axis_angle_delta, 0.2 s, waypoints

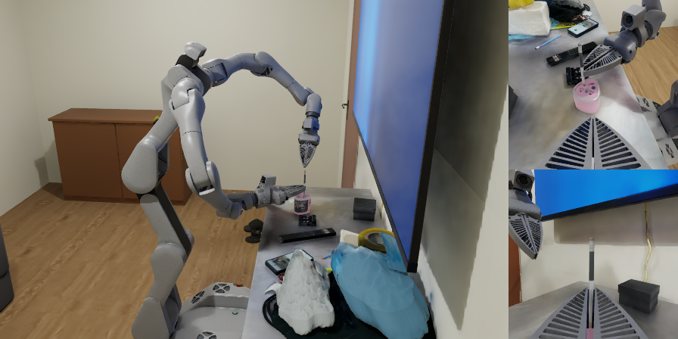R 466 29 124, 81 58 0, 58 -81 0, 6. L 475 188 179, -11 -66 -74, -99 17 0, 0. Base. Camera 455 -1830 887, -10 93 -34, 99 11 0

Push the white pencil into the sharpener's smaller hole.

right position: -0.1 0.0 -0.5; rotation: 0.64 -0.70 -0.31 0.5; gripper: 0.0
left position: -0.1 -0.1 -0.1; rotation: 0.69 0.71 -0.16 0.3; gripper: 0.1
base: 0.0 0.0 0.0
